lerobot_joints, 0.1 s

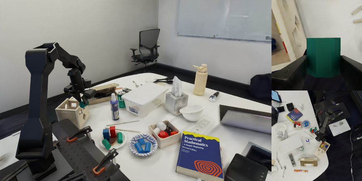R joints 45 124 91 -50 1 25, 309 302 196, 10 6 -99, 34 -94 -3, 35. Camera -28 -481 644, 63 64 -44, 70 -71 -3
{"j1.pos": 44.9, "j2.pos": 124.3, "j3.pos": 90.6, "j4.pos": -49.9, "j5.pos": 1.3, "j6.pos": 25.0, "grip.pos": 40}

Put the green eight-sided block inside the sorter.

{"j1.pos": 50.8, "j2.pos": 132.9, "j3.pos": 105.9, "j4.pos": -55.3, "j5.pos": 1.2, "j6.pos": 23.2, "grip.pos": 35}
